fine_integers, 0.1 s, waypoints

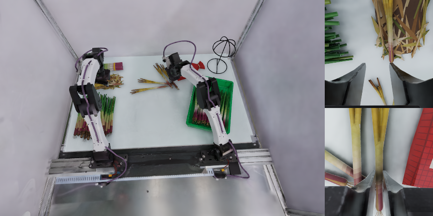R 528 -75 20, 45 26 -85, 48 -88 -1, 12. L 473 342 100, 16 25 -96, 98 -12 13, 42. Camera -169 13 963, 45 -1 -89, -5 -100 -1
52832,-7464,2037,-28039,-7105,-7852,1199,47335,34172,10047,-22553,-20279,-4422,4152

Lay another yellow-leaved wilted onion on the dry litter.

51878,-6420,7037,-27489,-6008,-7751,1018,48153,30131,13047,-24964,-19285,-6285,4212
